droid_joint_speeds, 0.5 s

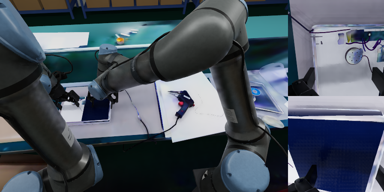R joints -39 -123 -98 -48 112 50, 423 160 34, -28 24 -93, -3 -97 -24, 88. L joints -63 -100 -130 -46 80 28, 438 324 34, -1 -20 -98, -2 -98 20, 87. Camera -120 -7 727, 65 -6 -75, -10 -100 0

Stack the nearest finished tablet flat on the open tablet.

[-0.01, 0.01, -0.02, 0.01, 0.00, -0.01, 0.00, 0.02, -0.01, 0.00, 0.01, 0.00, 0.02, 0.00]
